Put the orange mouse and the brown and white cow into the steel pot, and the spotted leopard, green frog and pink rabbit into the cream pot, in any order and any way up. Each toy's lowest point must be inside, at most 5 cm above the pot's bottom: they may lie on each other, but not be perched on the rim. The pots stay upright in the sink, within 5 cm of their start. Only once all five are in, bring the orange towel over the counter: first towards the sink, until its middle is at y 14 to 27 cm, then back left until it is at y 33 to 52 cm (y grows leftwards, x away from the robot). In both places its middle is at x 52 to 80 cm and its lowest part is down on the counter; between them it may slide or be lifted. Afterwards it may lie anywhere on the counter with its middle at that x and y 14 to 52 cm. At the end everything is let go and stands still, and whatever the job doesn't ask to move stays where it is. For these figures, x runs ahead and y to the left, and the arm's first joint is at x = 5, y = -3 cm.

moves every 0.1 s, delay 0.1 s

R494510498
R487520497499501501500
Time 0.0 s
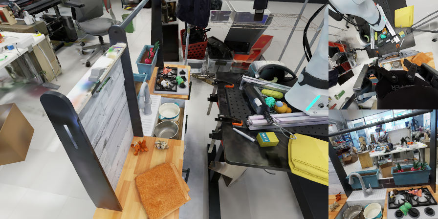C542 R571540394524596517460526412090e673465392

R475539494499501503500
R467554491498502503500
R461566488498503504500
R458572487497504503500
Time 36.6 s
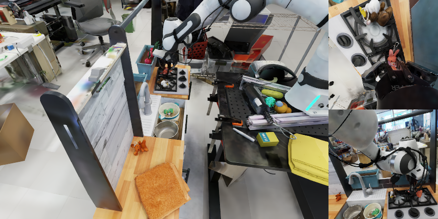C542 R504668524492599507411490543031e586543452

hold
hold
hold
R501502500
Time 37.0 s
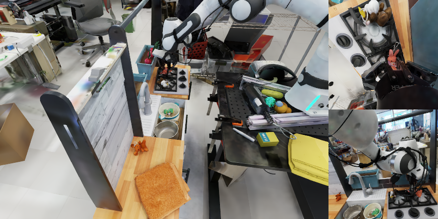C542 R504668524491599507411489543031e586543452

R501502500
R501502500
R502491499
R503480498
R505459495
R507438491501499500490
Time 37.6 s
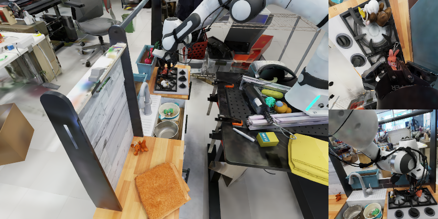C542 R504667525491599506411489543031e586542452

R510431470501490498490
R513432449501481496490
R516451427501472495490
R518470415501468494490
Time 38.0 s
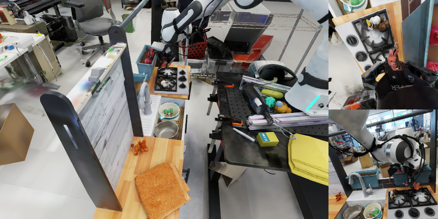C542 R502654520491599506407490534031e585530450

R522483411501465494490
R523489412501464495490
R523489415501463496490
R523487418501463496490
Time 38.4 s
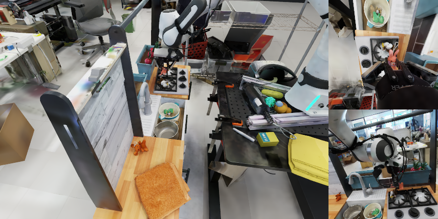C542 R502652495495600502400495501031e584517443

R522485420502463497490
R521484422502463497490
R520487423501463497490
R519489424501463498490
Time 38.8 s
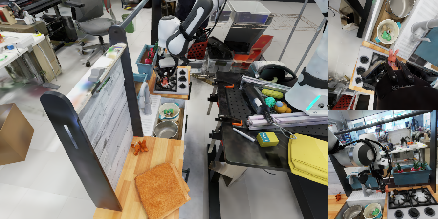C542 R503653471498600500406498465031e584510436

R518502434501468499490
R517515444501472499490
R516529464501480500490
R513540480501486501490
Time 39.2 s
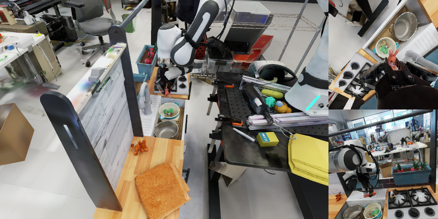C542 R505657450501600498422500438031e582509432

R510548493502492501490
R506551501502495501490
R501550505503497502490
R496548507503497502490
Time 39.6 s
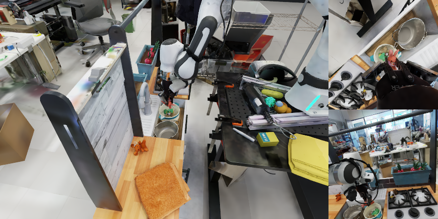C542 R509672445502600497426500433031e579517432

R495537507503497502490
R494526506503497502490
R493513507504498502490
R494503507504498502490
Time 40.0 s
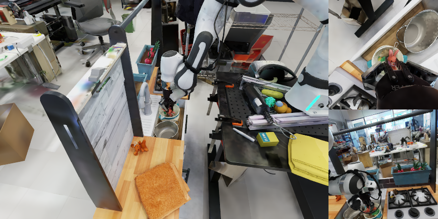C542 R510685445502600496426499432031e576528433

R495497506504498502515
R496495506504498502515
R498494505503498502515
R499494505503498502507
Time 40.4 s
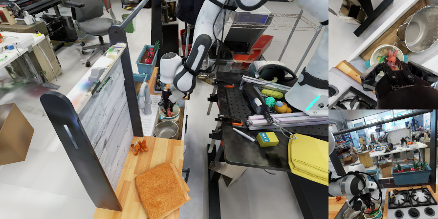C542 R508686445502600497427499432043e576530432

R499495505503498502500
R501495504503498501500
R502495502
R503496500
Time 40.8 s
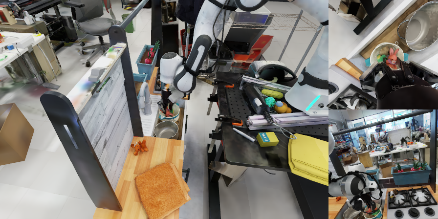C542 R507686446500600499427500431046e575530432

R504496499
R504496499
R504495500
R503495500
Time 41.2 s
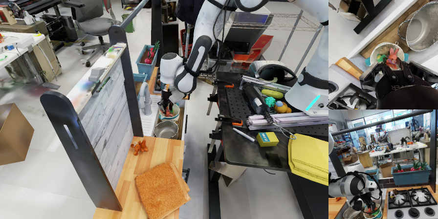C542 R508686446500600500428500431046e575530431

R502496500
R501498499
hold
hold
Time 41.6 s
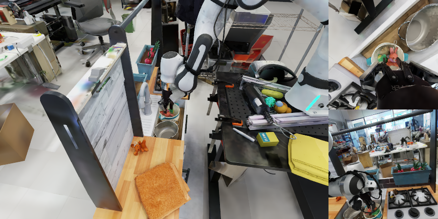C542 R508685446500600500428500431046e575529431

hold
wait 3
R499489500
R499478500
R500455500
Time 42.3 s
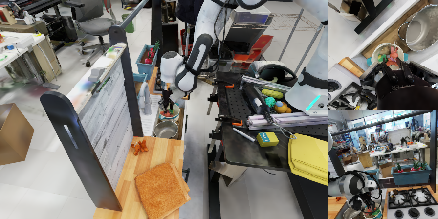C542 R508684446500600500428500430046e576527431

R501435499
R503420504
R506412508499499498500
R505425529499495497510
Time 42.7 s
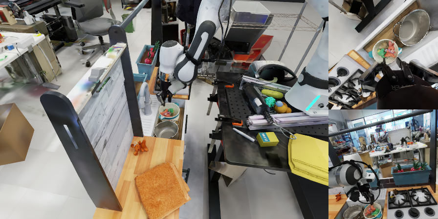C542 R505669448498600501428499431046e579517431

R504441548499491497510
R500464566498487498515
R496482576498486499507
R489493579498485499513
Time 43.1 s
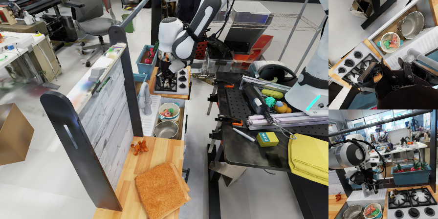C542 R505650462499600502432501426061e586505435

R483499577498485499507
R479503563498487500509
R478506550498488500500
R481509529498491500500
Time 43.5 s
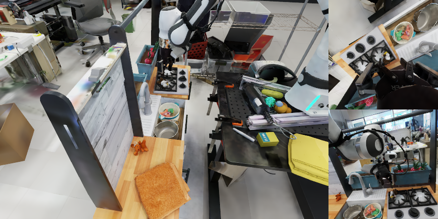C542 R505646485499600502441501419073e589508444

R484510513498494499500
R487509503498496499500
R489507500498497499500
R491506501499497499500
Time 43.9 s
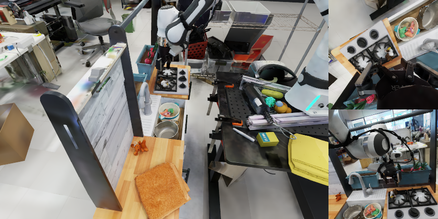C542 R502647490499600501444500417075e589513447

R493505502499497499500
R493504502
R493503503
R495501502
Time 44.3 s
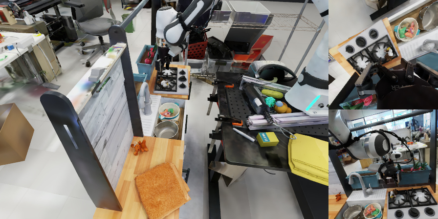C542 R501648490500600500446500416075e588515447

R497499501
R499498500
R500498499
R501498499
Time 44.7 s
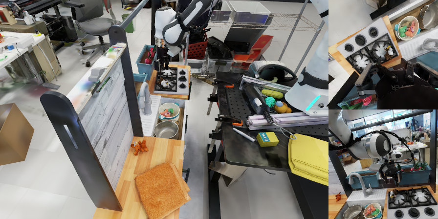C542 R500649491499600501447500415075e588516448

R501499499
R502499499
R502499499
R502499499
R502499499
R502499499
R502499499
R502510499500498502500
R502522499501495504500
R501538499501494505500
R499551501502494507500
R497550504502496506500
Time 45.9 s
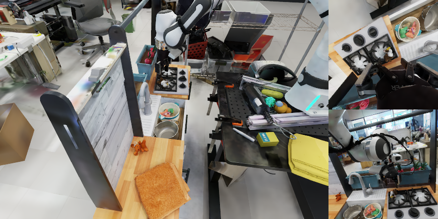C542 R501653489498600500450499413075e587518448

R496544506502497505500
R493531508502498504500
R490521510502499504500
R489513510502499504500
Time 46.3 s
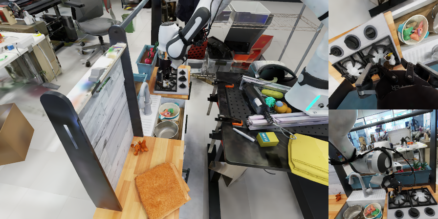C542 R502665488497600500452498412075e586525449

R490509510502499503500
R491507509502499503460
R492506508502499503460
R492506507502499503460
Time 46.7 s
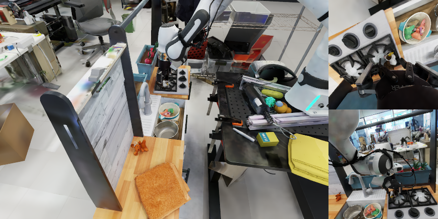C542 R501667489496600500452498412066e586527449

R493506507502499503460
R493505507502499503460
R494505506501500503461
R496504505501500502470
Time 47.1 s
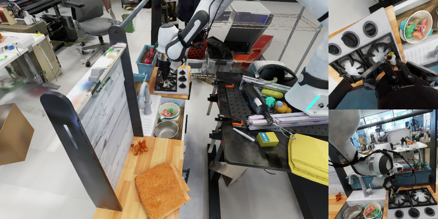C542 R501667490495600501453498412029e585528450

R497503504501500502472
R497502504501500501472
R497502504501500502472
R497502504
R497502504
R497502503
R497502503
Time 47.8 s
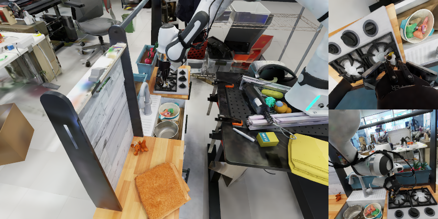C542 R500668490495600501453499412028e585529450

R497502503
R497502503
R497502503
R497502503
R498491503
R498481503
R500463493500499501490
R504446481
R508451455499496499490
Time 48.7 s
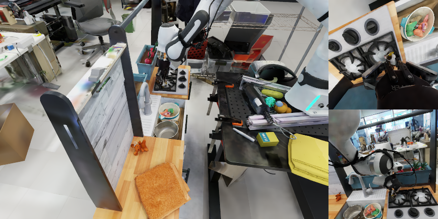C542 R498665491493600502453499412028e586527449

R515462432499493497490
R521479415499492495490
R523492407499492495490
R524497407500493495490
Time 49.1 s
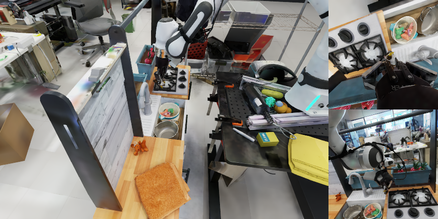C542 R496657476492600501461498408028e585518445

R524498411500493496490
R525496416501494496490
R524495420501494496490
R524495423502494496490
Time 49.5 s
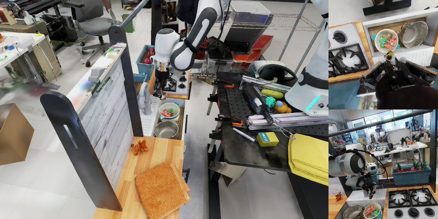C542 R498661448494600499471497404028e581514435

R523495424502494496490
R522504431502495496490
R521512437502495496490
R519526456502497497490
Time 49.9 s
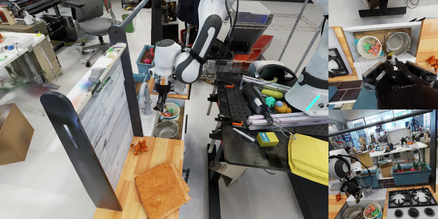C542 R500664425496600499481498402028e578513425

R516539471
R513549488
R509554498
R504553503501503499490
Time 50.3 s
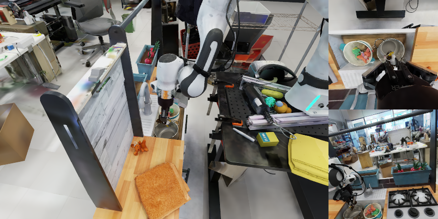C542 R504675414498600499485499401028e574519419

R500551503502503500490
R498540501502503500490
R497529500
R497516499
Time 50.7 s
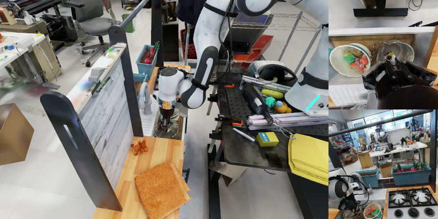C542 R505690415498600499484498401027e571532419

R497506500
R499500501502502499515
R500498501502502499515
R502497501502502499515
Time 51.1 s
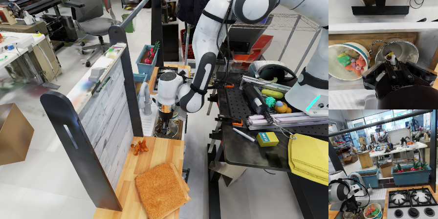C542 R503693415497600499484498401031e571536419

R504497500501503499508
R504497500501503498500
R504497500501503498500
R504497500501502498500
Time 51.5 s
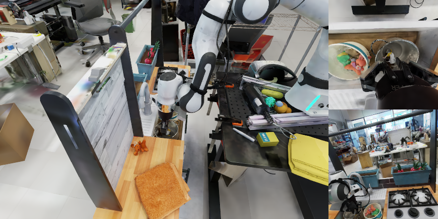C542 R503693415497600499484498401042e571536419

R504497500
R504497500
R504497500
R504497501
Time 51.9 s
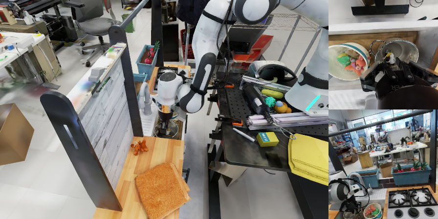C542 R503694415498600500482499402042e571536418

R503497501
R502496501
R501497501
R501497500
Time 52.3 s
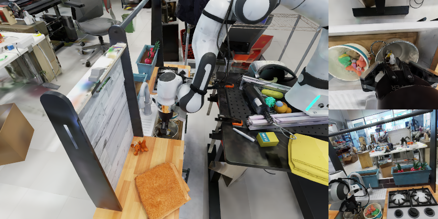C542 R504693415499600500482500402042e571536418

R502499500
R503500499
R503500499
R502500499
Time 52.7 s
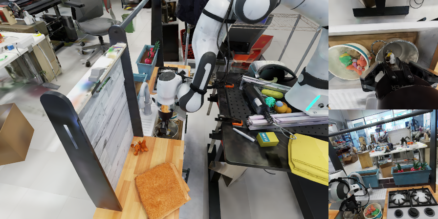C542 R504693415499600500482500402042e571535418

hold
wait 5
R500490500
R499479500
R499458500
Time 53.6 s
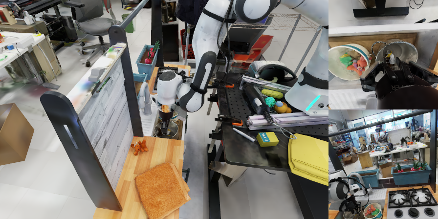C542 R504692415499600500482500402042e571534418

R500441500
R503426499
R506418498
R503423483500497502506
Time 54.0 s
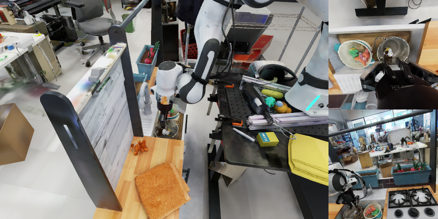C542 R502677415497600501483500401042e573522418

R498433467501493505506
R491456447502488508512
R484475432503485511508
R475490425504484514514
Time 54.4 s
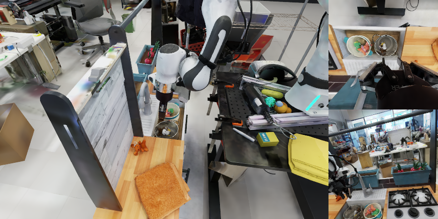C542 R499658406492600502491501400054e578507413

R469498426505483516508
R463501433505484516513
R457503438506484515507
R456505453505487513508
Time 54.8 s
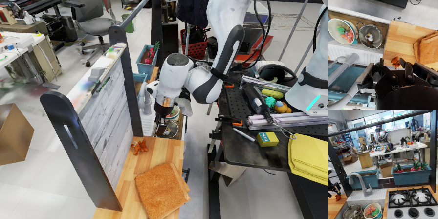C542 R493654383478598504509506401069e578506398

R455507464504490511500
R464509480502494508500
R472510491501496506500
R479510497500498505500
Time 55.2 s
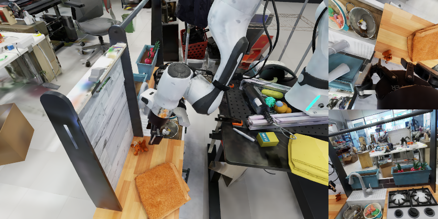C542 R486653373470595506517511402075e578509388

R483510499499499504500
R486509497499499503500
R487508495499499503500
R488507495
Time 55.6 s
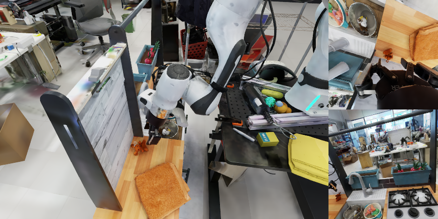C542 R484654373469595506518512402075e577511387

R491506497
R495503499
R498501500
hold
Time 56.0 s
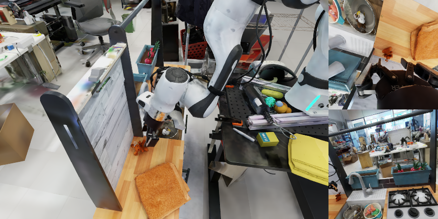C542 R481656372467594505519511402075e576514387

R501498500
R502498500
R502498500
R502498501
R502498501
R502498501
R502498501
R502498501
R500504501501497498495
R498511502502494497495
R493524503504491496491
